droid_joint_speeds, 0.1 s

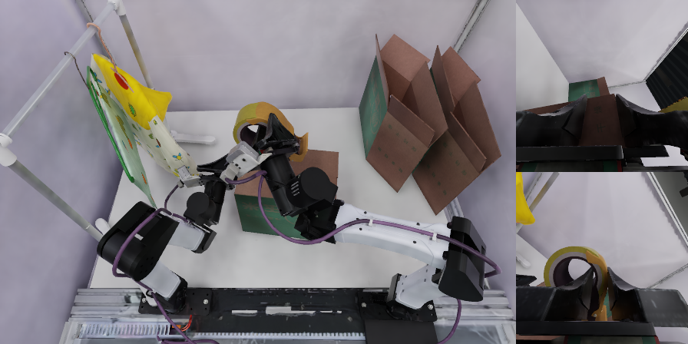R joints 68 87 71 42 40 -68, 289 43 450, 85 40 33, 4 -68 73, 25. L joints -29 90 17 86 -20 -84, 355 140 224, 97 -14 19, -19 1 98, 55. Camera -147 24 953, 53 5 -85, 3 -100 -5

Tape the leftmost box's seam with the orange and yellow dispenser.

[-0.34, -0.76, -0.35, -0.71, -0.09, 0.56, 1.00, 0.39, -0.45, -0.14, -0.54, 0.64, 0.75, 0.44]
